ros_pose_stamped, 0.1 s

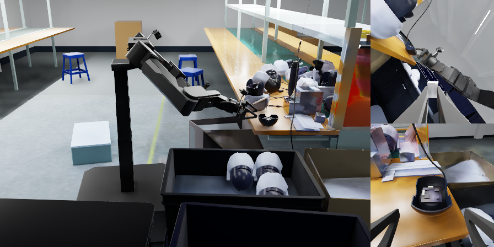R 688 -337 66, 92 -30 -26, -32 -95 -1, 91. L 508 18 79, 47 -85 25, -58 -9 81, 12. Base. Camera 98 -2050 658, 12 93 -34, 99 -13 0
right_pose: {position: {x: 0.6881, y: -0.3368, z: 0.0663}, orientation: {x: 0.782, y: -0.131, z: 0.602, w: 0.093}}
right_gripper: {position: 0.0913}
left_pose: {position: {x: 0.5084, y: 0.0185, z: 0.0788}, orientation: {x: 0.613, y: -0.021, z: 0.409, w: 0.675}}
left_gripper: {position: 0.0118}
base: {forward: 0.0000, left: 0.0000, turn_left: 0.000}

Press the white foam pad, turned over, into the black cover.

right_pose: {position: {x: 0.6929, y: -0.3389, z: 0.0623}, orientation: {x: 0.782, y: -0.131, z: 0.602, w: 0.093}}
right_gripper: {position: 0.0923}
left_gripper: {position: 0.0048}
